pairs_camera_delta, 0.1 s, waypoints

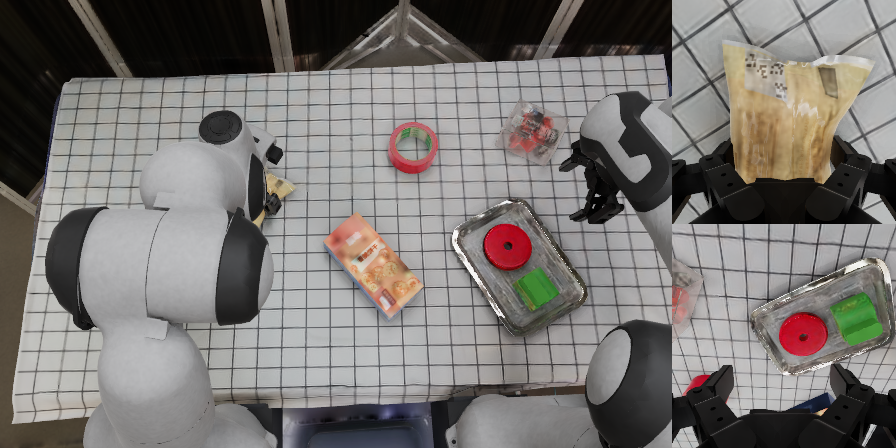R 414 -55 1049, -29 33 90, 8 95 -32, 85. L -176 -48 1247, 2 32 95, 86 47 -18, 79. Camera 1180, -2 -32 -95

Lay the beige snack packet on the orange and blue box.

R: position x=+0 y=+0 z=+0 rotation rx=-0.1 ry=-0.6 rz=-0.3 grip=-1 | L: position x=+0 y=-4 z=-13 rotation rx=+0.0 ry=-0.3 rz=-0.4 grip=+1
